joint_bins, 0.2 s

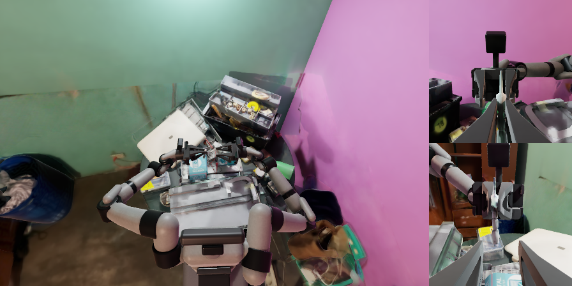R joints -12 52 -14 -121 53 3 -62, 436 -34 266, 0 100 7, 100 0 3, 34. L joints -51 58 -67 -100 77 -31 -62, 428 33 290, -2 -98 21, -100 2 -1, 8. Camera -128 -7 1247, 53 -1 -85, -3 -100 -1

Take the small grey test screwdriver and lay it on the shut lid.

137 143 142 134 142 120 111 99 109 161 123 125 117 155 121 2
